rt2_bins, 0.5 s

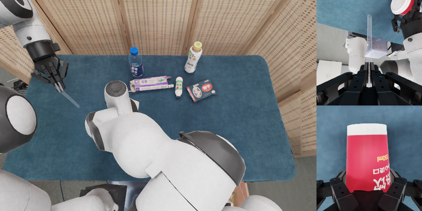R 411 219 27, 1 17 -99, -100 8 0, 70. L 416 382 306, -70 -40 -59, 49 -87 0, 3. Camera 151 5 864, 37 2 -93, 9 -100 1

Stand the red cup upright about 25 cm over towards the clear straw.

0 129 132 132 137 127 129 46 128 128 128 128 128 128 255
